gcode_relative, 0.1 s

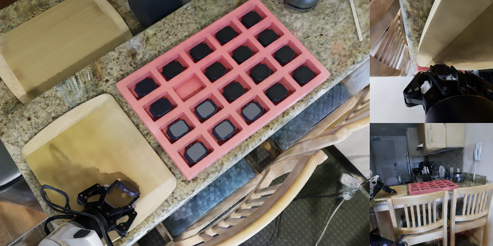R 430 105 42, 66 -46 -59, 57 82 0, 61. Camera 308 -38 848, 35 0 -94, 0 -100 0

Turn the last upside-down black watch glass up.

G91 G1 X0.0 Y0.0 Z0.0 A0.0 B0.0 C0.0 S52.6
